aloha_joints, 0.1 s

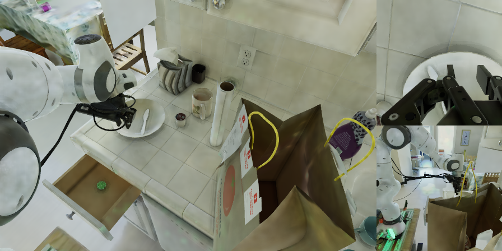R joints -7 5 33 -125 -8 131 20, 503 230 89, 6 -4 -100, -21 98 -6, 35. Camera 138 -263 756, 55 33 -76, 52 -85 1
[-0.124, 0.087, 0.580, -2.179, -0.138, 2.287, 0.347, 0.40]

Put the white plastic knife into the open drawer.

[-0.139, 0.352, 0.551, -1.839, -0.213, 2.133, 0.048, 0.41]
